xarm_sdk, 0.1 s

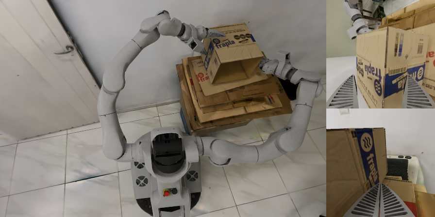R 519 -561 934, 83 44 -35, 44 -89 -8, 0. L 506 -303 1064, 14 -83 -55, -9 54 -84, 120. Camera -195 30 1735, 46 -3 -89, -8 -100 -1
right.set_servo_cartesian([518.5, -560.7, 934.4, -167.2, -69.2, 14.2])
right.set_gripper_position(0)
left.set_servo_cartesian([506.5, -303.1, 1063.7, -123.1, 0.1, -170.7])
left.set_gripper_position(850)

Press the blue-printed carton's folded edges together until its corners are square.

right.set_servo_cartesian([518.2, -556.6, 953.8, -167.8, -71.6, 15.3])
left.set_servo_cartesian([506.6, -303.1, 1063.7, -123.1, 0.1, -170.7])
